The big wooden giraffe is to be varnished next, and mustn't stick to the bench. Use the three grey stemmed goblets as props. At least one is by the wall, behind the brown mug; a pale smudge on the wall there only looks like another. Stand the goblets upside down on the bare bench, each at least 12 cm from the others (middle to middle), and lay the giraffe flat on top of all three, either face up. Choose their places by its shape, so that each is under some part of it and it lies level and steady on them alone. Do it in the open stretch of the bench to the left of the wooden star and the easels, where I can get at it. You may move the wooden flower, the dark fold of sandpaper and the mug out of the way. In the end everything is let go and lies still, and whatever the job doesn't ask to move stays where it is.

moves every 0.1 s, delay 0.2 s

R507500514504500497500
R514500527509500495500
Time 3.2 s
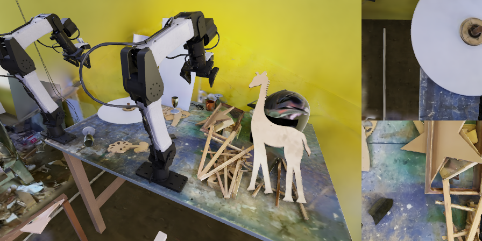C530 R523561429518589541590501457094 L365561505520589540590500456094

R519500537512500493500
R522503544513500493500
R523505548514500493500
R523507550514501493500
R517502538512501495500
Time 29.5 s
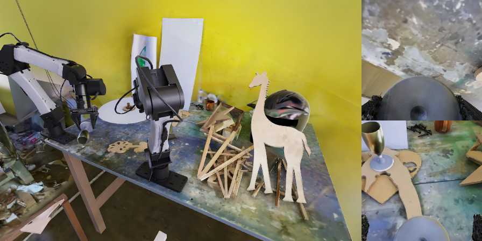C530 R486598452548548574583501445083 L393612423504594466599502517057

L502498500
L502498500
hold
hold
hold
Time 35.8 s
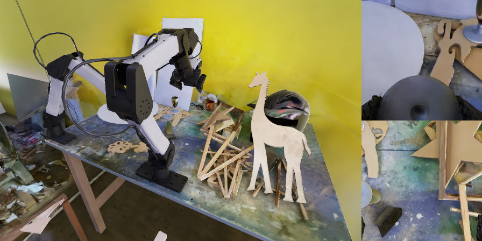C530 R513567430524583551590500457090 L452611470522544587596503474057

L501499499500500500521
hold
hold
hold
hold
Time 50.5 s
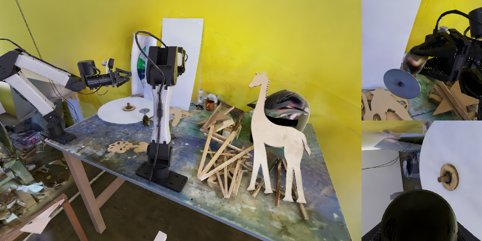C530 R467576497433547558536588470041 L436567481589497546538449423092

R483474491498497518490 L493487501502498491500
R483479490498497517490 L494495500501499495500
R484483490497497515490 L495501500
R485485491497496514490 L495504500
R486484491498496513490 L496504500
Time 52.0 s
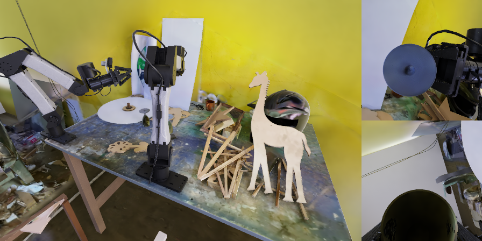C530 R461565495421524556501592462041 L437562481587483547532447421092

R494497496
R498499498
hold
hold
hold
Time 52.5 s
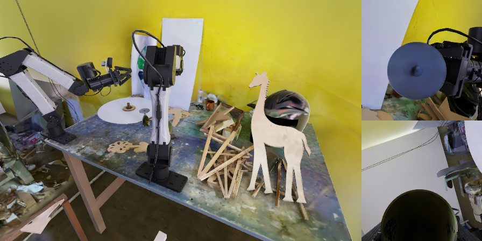C530 R459563493419523553501593462041 L437562481587483547532447421092

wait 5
L505498506500499501495
L510494511500499501495
L515492514500499501494
L517486515
L516483513
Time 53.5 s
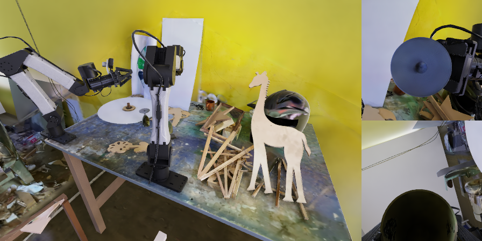C530 R459563493418522553501593462041 L438564482587486547534447422088

L513485510
L511487508
L511487507
L512486507501501497500
L512486507501501497500
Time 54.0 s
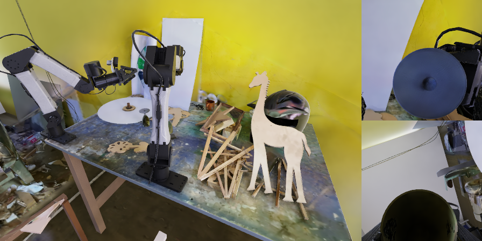C530 R459563493418522553501593462041 L442563486586487549535447423086

L512487507501501497500
L509486505502501497500
L506485504502501497500
L504485503502501496500
L504485503502501496500
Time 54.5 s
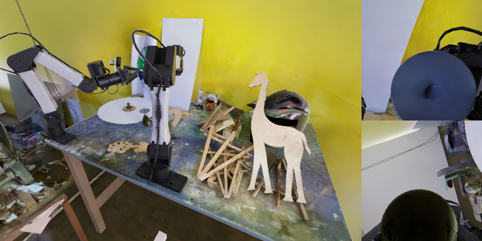C530 R459563493418522553501593462041 L445563487586488549536447423086

L504484503502501496500
L504484503502501496500
L504486502502501497500
L503492500
L501496499
hold
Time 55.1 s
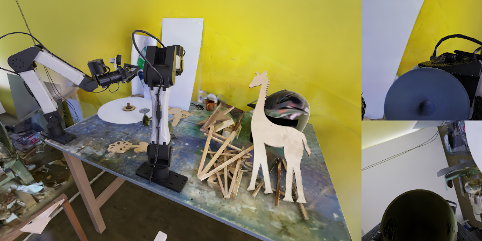C530 R459563493418522553501593462041 L446560488586485548534447422086

hold
hold
L500498500
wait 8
L499499500500500499462
L500499500500500499462
L500500500500500500480
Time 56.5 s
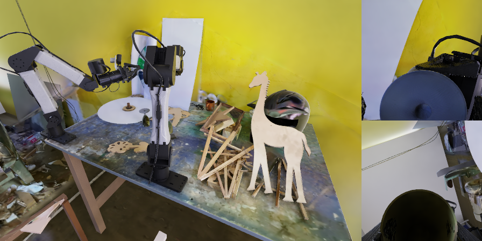C530 R459563493418523553501593462041 L446560488586485548534447422077

L499501501500499500489
L499501501500499500489
L500501501500499500489
R499501500500500500540
R500501500500500500540
R500501500500500500525
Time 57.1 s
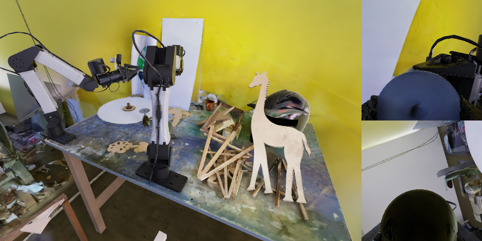C530 R459563493419523554501593462048 L446559487587484547533447422059

hold
hold
hold
hold
R514504495499499499500 L490504496499501502490
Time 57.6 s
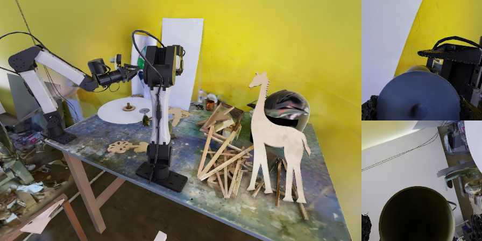C530 R459563493419523554501593462080 L446559488586484548533447422059

R528508491498498499500 L481508493498500504490
R525507491498497499500 L481508493498500505490
R529506486501497496500 L477516488497501509490
R526504481503495493500 L477525485495501514490
R531505476504495490500 L475536481493501519490
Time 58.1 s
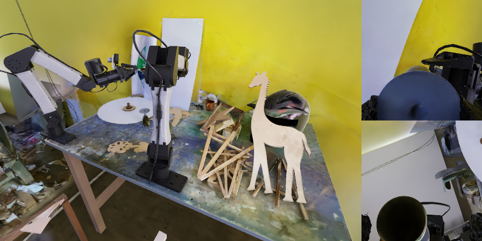C530 R466566491420525554501591459080 L443558486586483548533447422059

R524502480504496492500 L481534485494501518490
R521502474504496490500 L485538486494501520490
R517502467505495488500 L487545486493500523490
R521498461506496485500 L485549483493500525490
R517492469507497487500 L486540486495500520490
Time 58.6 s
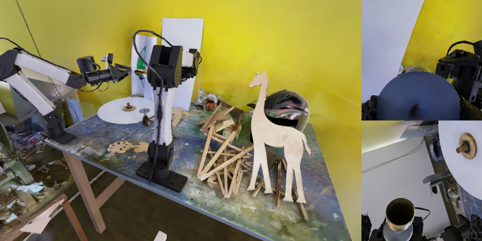C530 R478570484423534554511591459080 L436561482587495549539448424059

R517489467508497485500 L484536487496500519490
R518492465508497483500 L484535486496500519490
R522494460508497481500 L482533482496500520490
R519494468507498484500 L485527486498500516490
R517497467506498485500 L484524487498500516490
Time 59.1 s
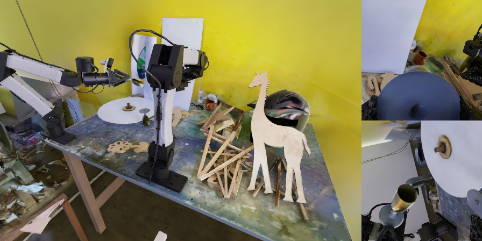C530 R486572473428543554525590463080 L432569477587513548548451427059

R517501464504497484500 L483522487498500516490
R521504458504498483500 L482520484497500517490
R516503466502498487500 L485513488498500513490
R513504465502497487500 L485511489498500512490
R514505464502495485500 L483513488497499513490
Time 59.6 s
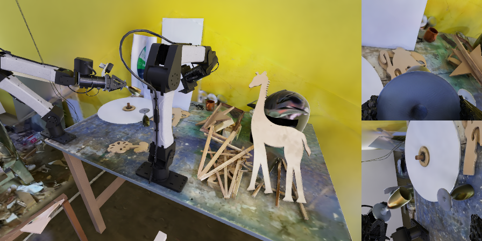C530 R497571462438551559541586469080 L429576472584529546554456428059

R519506457503496483500 L482514484497500514490
R514504465502496487500 L484509488497500511490
R512504464502495487500 L483511489496499511490
R513504464502495486500 L482513488496498512490
R518505458502496484500 L481514484495499513490
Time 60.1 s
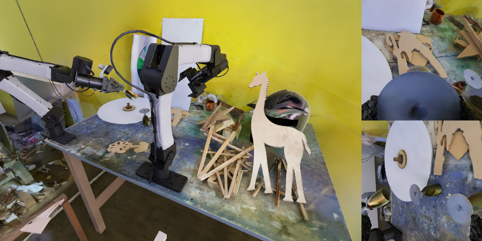C530 R506573451448559561556578472080 L426579467580540545558462428059

R512503467501496488500 L483510489496499511490
R510503467501495488500 L481511490496498511490
R512505465500494487500 L480512488496498512490
R518505459501495485500 L480514484495499514490
R510503468500495489500 L482511490496498511490
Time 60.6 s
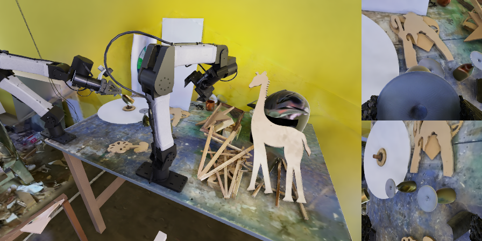C530 R514575440458566563568568475080 L423583463575550542562467429059

R508503468500494489500 L481513491496497512490
R510504467500494488500 L480517490496498514490
R516504461500495486500 L480518486496499516490
R509503469499495490500 L482516491497498513490
R507503470499494489500 L480517491497498514490
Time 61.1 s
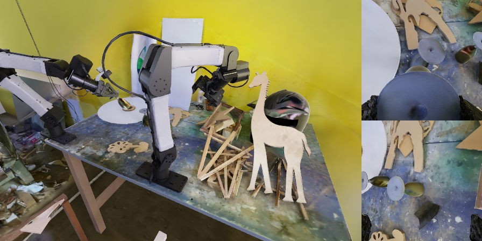C530 R525577429470571564579556476080 L420585457571559539564470429059

R510503468498494489500 L479518490497498515490
R516504463498495487500 L479517487496498516490
R510502471498495490500 L481515491497498514490
R509502472498494490505 L479516493497497514490
R511503469498493490505 L477517492498497515490
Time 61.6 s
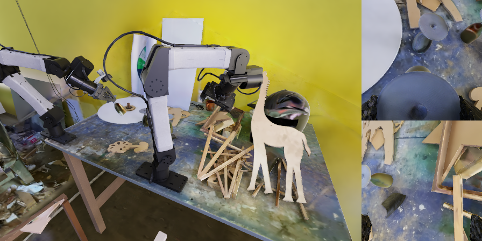C530 R535579417482576563588541475080 L418588452564569535566474430059

R517504463497494489500 L477517489498498517490
R511503472498495492500 L479514493499498515490
R513503475497493492500 L478514493498498515490
R517502474497493490500 L476515492498498516490
R524503467497494488500 L476517488497499517490
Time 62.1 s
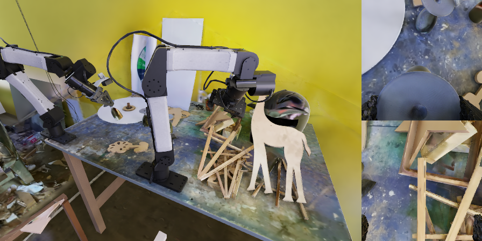C530 R542581405493579561593527476084 L416592447555577532569480430059

R518502474497495490500 L477515491498499515490
R520502475497495489505 L476516490497499516490
R524502473497495488505 L476516488496499517490
R531502467497497487500 L476517484495500518490
R524502474498497490500 L476514488496500515490
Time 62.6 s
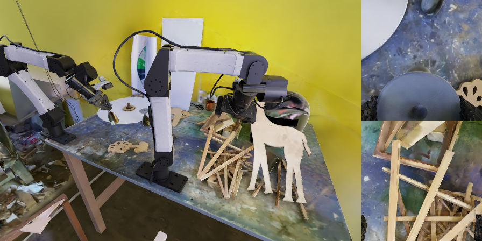C530 R550582395502582558596514478088 L413595443546583530571486431059

R523502475497496489500 L477514489497500515490
R524502473497496488500 L479514488497501515490
R530503466496497487500 L481517486497501516490
R523503474497497490500 L480514490498501514490
R522503476497496490505 L479516493499500513490
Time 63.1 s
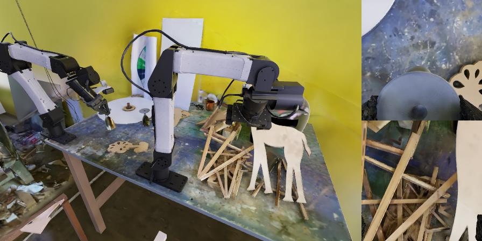C530 R559584383513582555597500477089 L413599438538589525570490430059

R520502477497496490505 L478517496499500513490
R522502474497497490500 L478520496500500513490
R520502477497497492500 L478521497500500513490
R517501482498496493500 L477520498500500512490
R512500489499497495500 L476518500501499512490
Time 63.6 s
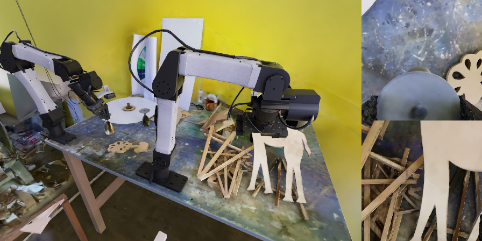C530 R567586373522582552597488477093 L413603434533592523570493429059

R507499493499497497500 L476520502501499511490
R504499497500498498500 L476523502501499511490
R503499498 L477524503501499510490
R503499498 L479523502501499509490
R502499498 L481521502501499508490
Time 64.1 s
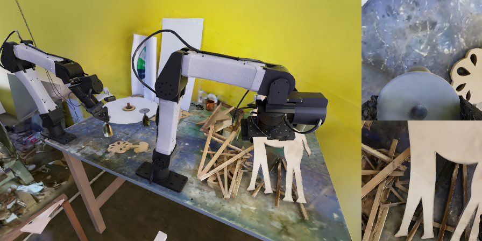C530 R570586370526582551596483479093 L411606434530593523570495429059

R502499499 L481521502501499508490
L481520502501500508490
L481517502501500508490
R498499502 L482514502501500508490
R498499502 L482512502501499508490
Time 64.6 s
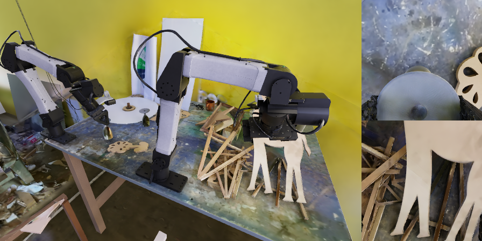C530 R571586369526582551596481480093 L411610434529593523570496429059

R498500502 L481512502501500508490
R498500502 L480512502501500508490
R498500502 L480512502501500508490
R498500501 L482510502501499508490
R499499501 L487505502500499506490
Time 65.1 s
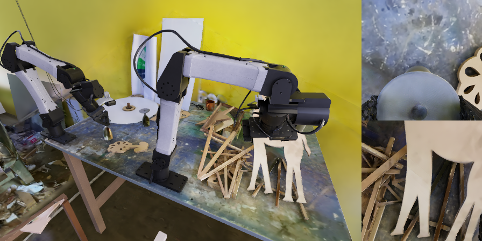C530 R571586369526582551596482480093 L410611434528593523570496429059

L490503502500499505490
L490503502500500505490
L490503501500500505490
L490503501500500505490
L490503501500500504490
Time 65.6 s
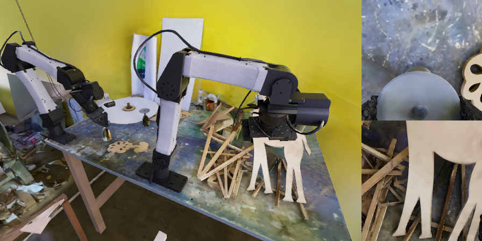C530 R570586369525582552596483480093 L409612434527593523570497429059

L490503502500500504490
L491503502501500504490
L491503502501500504490
L492503502501500504490
L492503502501500504490
L492503502501500504490
L493503502501500503490
L493502502501500503490
L493503502501501503490
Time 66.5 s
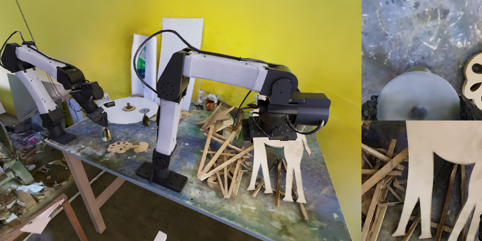C530 R570586369526582552596482480093 L409612434526594523571497429059

L494503502501501503490
L495503501
L496502501
L496502501
L496502501
L496502501
L496502501
L496502501
L496502501
L496502501
L496502501
L496502501
L496502501501501502526
L496502501501501502526
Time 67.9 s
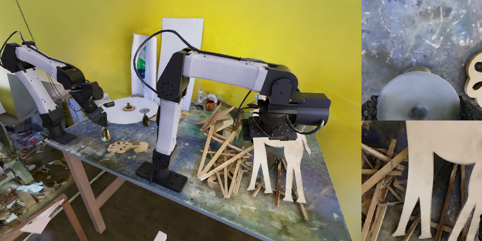C530 R570586369526582552596482480093 L408612434526594523571498430059

L501501501501501500518
L516495498500500493500
L520494496499500491500
L520494496499500491500
L512482499500500495500
